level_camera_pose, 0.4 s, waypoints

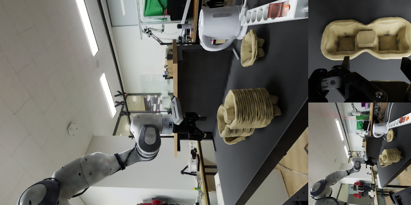R 839 154 2, 21 98 4, -64 11 76, 84. Camera 298, 99 -11 -13, 11 99 0
R710539251521598504436511576084

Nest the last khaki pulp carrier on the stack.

R714568248514598510429503571084
